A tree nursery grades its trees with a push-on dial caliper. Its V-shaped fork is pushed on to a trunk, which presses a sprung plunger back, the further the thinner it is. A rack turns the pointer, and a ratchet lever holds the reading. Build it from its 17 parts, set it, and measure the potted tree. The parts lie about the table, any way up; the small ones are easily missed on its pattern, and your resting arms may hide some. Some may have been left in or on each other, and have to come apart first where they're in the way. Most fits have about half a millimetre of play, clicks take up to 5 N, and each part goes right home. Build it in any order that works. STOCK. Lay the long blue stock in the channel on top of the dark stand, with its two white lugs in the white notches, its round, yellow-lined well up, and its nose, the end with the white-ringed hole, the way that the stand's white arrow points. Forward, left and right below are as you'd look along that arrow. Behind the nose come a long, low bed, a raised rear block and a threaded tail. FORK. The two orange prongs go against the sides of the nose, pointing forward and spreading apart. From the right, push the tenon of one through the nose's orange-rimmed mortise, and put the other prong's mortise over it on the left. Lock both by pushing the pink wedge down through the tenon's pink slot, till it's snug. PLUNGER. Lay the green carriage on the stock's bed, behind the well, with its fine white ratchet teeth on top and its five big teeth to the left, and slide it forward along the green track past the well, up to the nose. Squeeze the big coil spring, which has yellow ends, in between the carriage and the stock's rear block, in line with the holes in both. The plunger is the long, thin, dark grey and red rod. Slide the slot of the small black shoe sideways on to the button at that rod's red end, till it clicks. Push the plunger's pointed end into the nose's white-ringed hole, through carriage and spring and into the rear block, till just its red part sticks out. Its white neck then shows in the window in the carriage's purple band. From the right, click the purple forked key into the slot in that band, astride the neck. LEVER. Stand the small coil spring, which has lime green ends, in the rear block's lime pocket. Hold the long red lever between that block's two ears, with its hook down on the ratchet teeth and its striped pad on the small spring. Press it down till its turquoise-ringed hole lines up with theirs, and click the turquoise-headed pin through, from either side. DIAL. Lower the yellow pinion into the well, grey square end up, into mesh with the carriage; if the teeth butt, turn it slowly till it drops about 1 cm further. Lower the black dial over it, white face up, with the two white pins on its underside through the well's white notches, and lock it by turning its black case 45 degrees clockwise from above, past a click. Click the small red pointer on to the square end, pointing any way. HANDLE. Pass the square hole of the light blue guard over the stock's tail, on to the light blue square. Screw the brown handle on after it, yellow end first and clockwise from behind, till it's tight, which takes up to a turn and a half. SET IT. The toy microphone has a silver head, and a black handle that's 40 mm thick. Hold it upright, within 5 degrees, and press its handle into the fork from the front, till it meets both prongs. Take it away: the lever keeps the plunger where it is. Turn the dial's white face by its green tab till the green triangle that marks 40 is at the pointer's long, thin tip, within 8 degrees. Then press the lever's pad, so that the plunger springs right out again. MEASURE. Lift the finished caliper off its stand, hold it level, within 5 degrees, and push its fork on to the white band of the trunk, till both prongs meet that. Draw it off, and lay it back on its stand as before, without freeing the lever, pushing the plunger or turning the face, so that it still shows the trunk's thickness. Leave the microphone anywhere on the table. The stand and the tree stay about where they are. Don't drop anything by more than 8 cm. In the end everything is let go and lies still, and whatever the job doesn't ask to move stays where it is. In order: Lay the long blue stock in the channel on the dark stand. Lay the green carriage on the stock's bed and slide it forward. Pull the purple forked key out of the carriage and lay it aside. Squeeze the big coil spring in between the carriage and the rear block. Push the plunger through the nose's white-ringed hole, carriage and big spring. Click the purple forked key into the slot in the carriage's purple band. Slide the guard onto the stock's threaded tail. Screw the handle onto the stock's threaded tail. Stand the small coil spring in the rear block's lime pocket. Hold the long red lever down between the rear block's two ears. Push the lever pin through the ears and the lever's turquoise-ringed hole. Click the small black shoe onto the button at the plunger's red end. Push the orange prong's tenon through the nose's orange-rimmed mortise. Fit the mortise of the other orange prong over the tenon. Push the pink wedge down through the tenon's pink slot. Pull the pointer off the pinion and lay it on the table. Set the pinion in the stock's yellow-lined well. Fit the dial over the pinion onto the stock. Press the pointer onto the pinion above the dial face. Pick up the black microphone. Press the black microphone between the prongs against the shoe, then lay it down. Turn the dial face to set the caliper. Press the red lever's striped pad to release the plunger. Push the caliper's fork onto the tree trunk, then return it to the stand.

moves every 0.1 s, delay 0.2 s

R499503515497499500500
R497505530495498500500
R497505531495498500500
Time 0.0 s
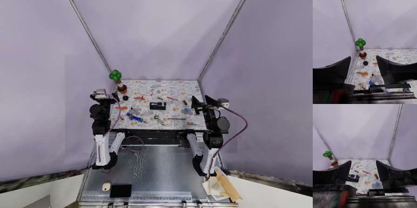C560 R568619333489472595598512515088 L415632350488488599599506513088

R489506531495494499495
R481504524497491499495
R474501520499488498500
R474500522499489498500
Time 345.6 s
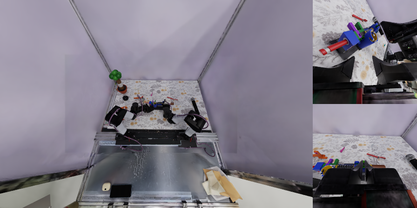C560 R524709378504505600600495496008 L488726364585523547549430447060

R502503500
R502504500
R502506499
R502508498500499500493
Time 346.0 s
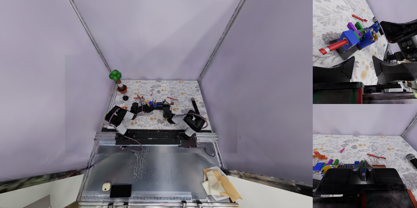C560 R524709379505504600600496495008 L488726364585523547549430447060

R502508498
R502508498
R502508498
R501508498
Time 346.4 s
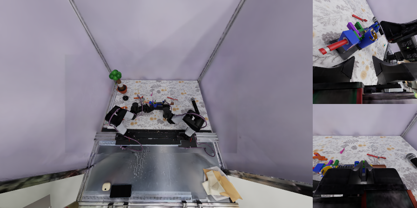C560 R525709379506503600600498494008 L488726364585523547549430447060

R501508498
R502508499
R502507499
R502506499
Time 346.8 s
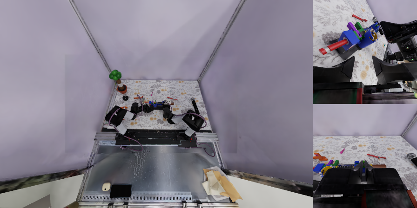C560 R525709379506502600600498494008 L488726364585523547549430447060

R500504499
R500504499
R501504500
R501504500
R501504500
R500503499
R500503499
R500503499
R501503500
R501503500
R501503500
R500503500
R500503500
R500503500
R500503500
R501502500
R501502500
R501502500
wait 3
R501502500499500499514
R501504500499500499513
R500500499498500498511
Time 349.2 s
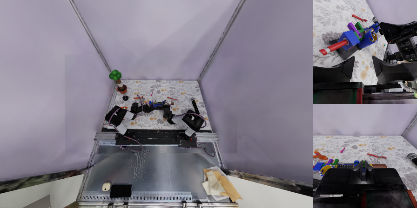C560 R525710378505503600600498495009 L488726364585523547549430447060

R499486500
R499480500
R499474500502501502500
R497465501504501505500
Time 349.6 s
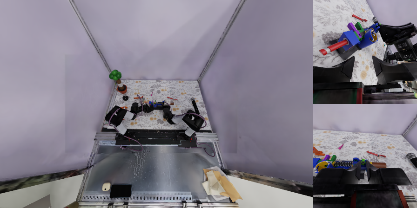C560 R525713378503507600600492497020 L488726364585523547549430447060

R496455503506502507500
R495456504508502509500
R494456505510502511500
R493458506511502513500
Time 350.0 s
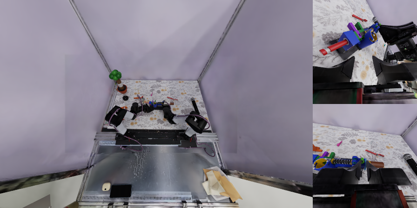C560 R526712376503512599599486499020 L488726364585523547549430447060

R493458506511502514500
R492457506512502514500
R492456507512502514500
R493459506512502514500
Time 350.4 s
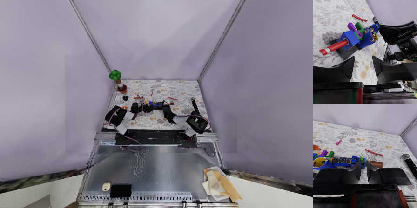C560 R526712376503513599599484499020 L488726364585523547549430447060

R496467505510502512500
R499478503507502509500
R500487502505502506500
R500492502503502504500
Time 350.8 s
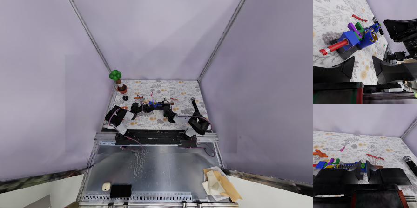C560 R524705378502508600600492498020 L488726364585523547549430447060

R500495501502501503500
hold
hold
R499502500
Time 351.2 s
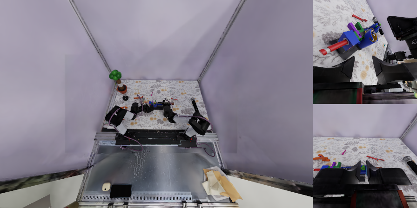C560 R525701378504503600600497496020 L488726364585523547549430447060

R499503500
R499503500
R499503500
R499502500
R499503500
R499502500
R499502500
R501507501496496495506
R503512502493493491506
R503517502489489487505
R503517502488487486500
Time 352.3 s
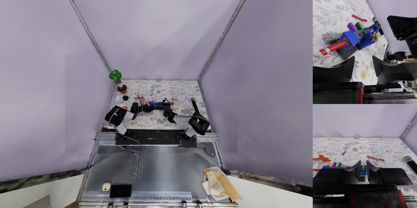C560 R525702378504504600600496496023 L488726364585523547549430447060

R508514503486485484506
R513512505485483482506
R518509506484482481510
R518509506484481480506
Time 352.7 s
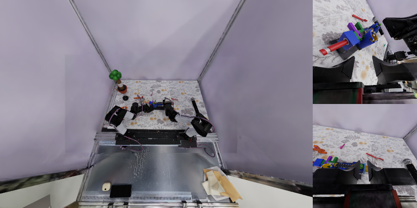C560 R527706380495515599599487507029 L488726364585523547549430447060

R516511504483480479510
R515514503482479479506
R517515503482479479510
R518514503483479480507
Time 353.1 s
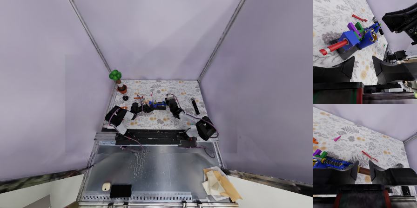C560 R534706384487530595594474521040 L488726364585523547549430447060

R518515503483478480507
R517516503483478480500
R517520503483478480500
R518525503482479480500
